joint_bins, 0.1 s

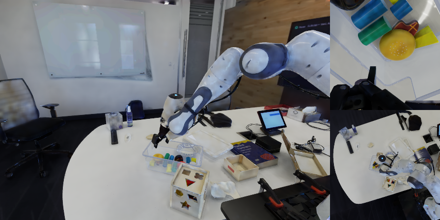R joints 27 57 3 -89 -15 163 19, 651 382 133, 27 11 -96, -37 93 1, 82. Camera -152 611 664, 90 -28 -35, -29 -96 2

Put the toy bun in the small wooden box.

130 138 126 139 127 128 127 237
